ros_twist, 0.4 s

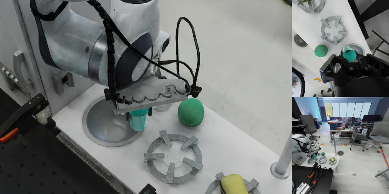R 552 103 98, 1 1 -100, -87 49 0, 47. Camera 160 -316 885, 44 44 -79, 71 -70 0

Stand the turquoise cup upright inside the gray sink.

twist: {linear: {x: -0.003, y: 0.126, z: -0.146}, angular: {x: 0.00, y: 0.00, z: 0.00}}
gripper: {position: 0.007}
